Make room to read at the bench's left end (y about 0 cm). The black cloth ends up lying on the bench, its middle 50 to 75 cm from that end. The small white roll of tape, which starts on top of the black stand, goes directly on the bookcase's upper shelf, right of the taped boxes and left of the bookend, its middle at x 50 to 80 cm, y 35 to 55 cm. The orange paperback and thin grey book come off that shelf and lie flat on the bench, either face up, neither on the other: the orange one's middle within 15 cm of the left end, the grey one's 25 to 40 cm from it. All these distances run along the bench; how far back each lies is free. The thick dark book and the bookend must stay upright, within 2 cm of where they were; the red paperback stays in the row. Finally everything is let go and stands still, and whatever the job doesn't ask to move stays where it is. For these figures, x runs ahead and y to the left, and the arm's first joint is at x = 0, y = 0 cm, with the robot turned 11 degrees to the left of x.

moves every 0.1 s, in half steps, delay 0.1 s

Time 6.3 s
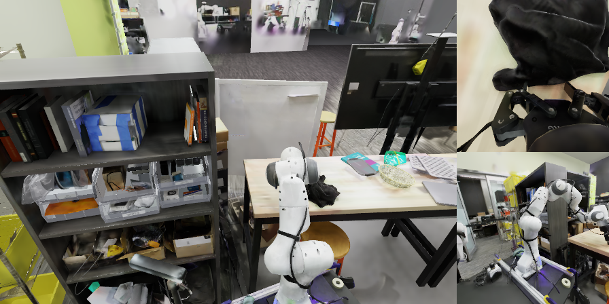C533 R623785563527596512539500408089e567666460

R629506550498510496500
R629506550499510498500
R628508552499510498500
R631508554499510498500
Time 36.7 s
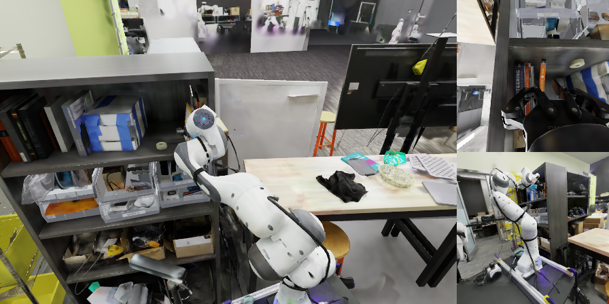C533 R456640499475557578404493474039e537648358

R489526535
R486524534
R486524534
R486524534
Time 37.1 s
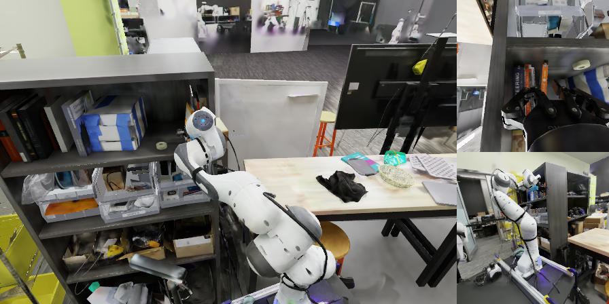C533 R456642503475557578404493474039e536648360

R486524534
R486524534
R486524534
R489518524
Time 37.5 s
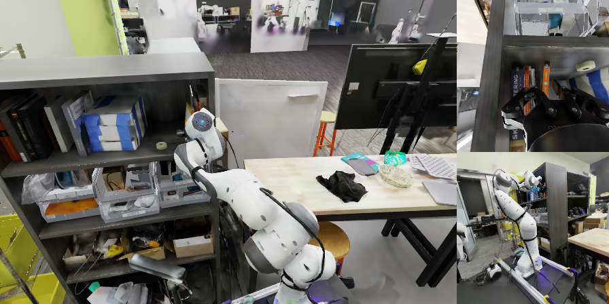C533 R454645506474557578404493474039e535647363

R490512517
R492506512
R492504508
R492504508
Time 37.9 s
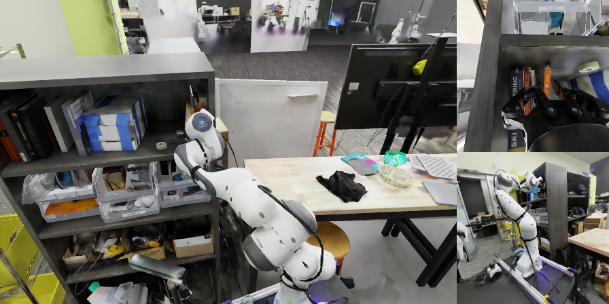C533 R454647508474557578404493474039e534647364

R492504508
R494504507
R497502508
R500500504
hold
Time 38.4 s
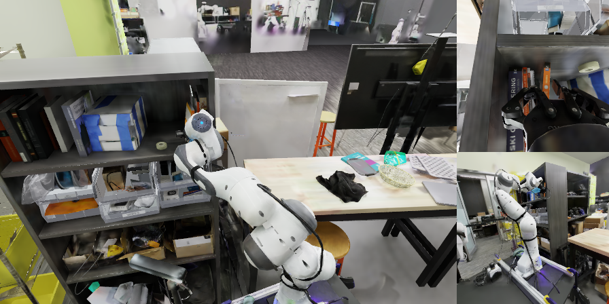C533 R453647509474557578404492474039e534646365

hold
R499496498
R499496498
hold
